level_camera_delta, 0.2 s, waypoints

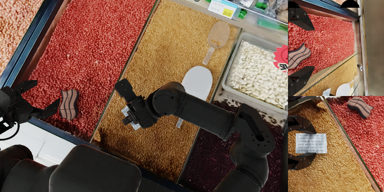R -34 1038 200, -18 98 11, 80 8 59, 60. L -344 953 281, 49 57 66, 79 2 -61, 108. Camera 1083, 0 97 26, 100 0 0

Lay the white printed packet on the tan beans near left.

R497507485500500501460
